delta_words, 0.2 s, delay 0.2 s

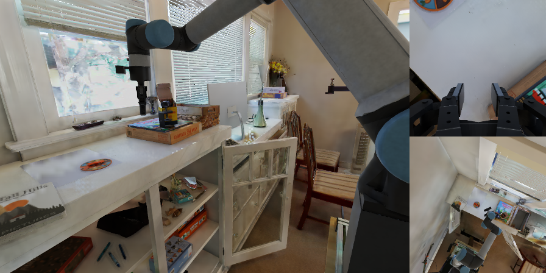R -241 107 758, -5 100 -2, -29 0 96, 32. Camera 270, -1 28 96, 100 4 0

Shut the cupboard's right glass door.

R right 174 up 78 away 74 tipnear 1 cw 14 tipleft 3 open 1
